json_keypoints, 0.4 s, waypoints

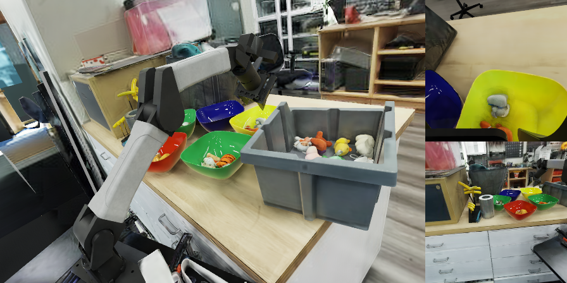R 611 -108 137, 72 6 -69, -18 -94 -27, 62. Camera -103 -418 437, 71 52 -46, 48 -85 -22
{"arm": {"points": [524.4, -115.1, 219.8, 618.7, -69.3, 148.5, 603.8, -146.8, 126.2]}}

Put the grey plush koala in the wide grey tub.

{"arm": {"points": [561.9, -128.6, 125.2, 644.7, -61.3, 56.7, 657.7, -141.2, 43.1]}}
